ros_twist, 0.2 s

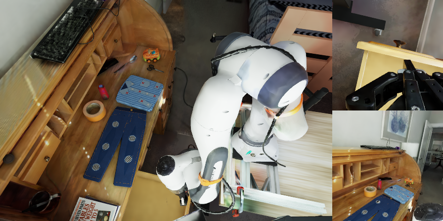R 254 297 146, -30 6 -95, -19 97 12, 0. Camera 315 458 1109, 11 -52 -85, -98 -20 0

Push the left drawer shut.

twist: {linear: {x: -0.136, y: 0.039, z: -0.034}, angular: {x: -0.14, y: 0.14, z: -0.34}}
gripper: {position: 0.000}
